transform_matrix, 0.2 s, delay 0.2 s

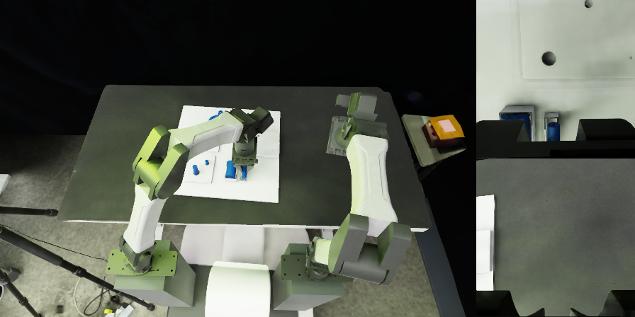R 290 -306 168, 55 -10 -83, -18 -98 0, 29. L 292 -39 44, 20 -3 -98, -6 -100 2, 12. Camera -172 -42 878, 52 3 -85, 3 -100 -1
right matrix: 0.813 -0.176 0.555 0.290 -0.147 -0.984 -0.097 -0.306 0.563 -0.003 -0.826 0.168; gripper: 0.029
left matrix: 0.979 -0.056 0.198 0.292 -0.051 -0.998 -0.030 -0.039 0.200 0.020 -0.980 0.044; gripper: 0.012

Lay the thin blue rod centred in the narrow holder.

right matrix: 0.813 -0.175 0.556 0.290 -0.146 -0.985 -0.097 -0.305 0.564 -0.002 -0.826 0.168
left matrix: 0.983 -0.056 0.177 0.290 -0.054 -0.998 -0.013 -0.036 0.177 0.003 -0.984 0.036; gripper: 0.000
